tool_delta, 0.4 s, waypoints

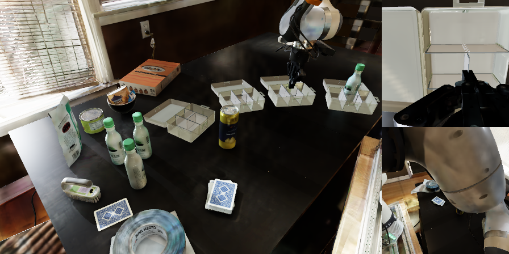R 406 475 903, -1 100 3, 6 3 -100, 1. Camera 546, -2 60 80, 100 3 0

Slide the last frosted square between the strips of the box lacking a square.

R501489517503500500499
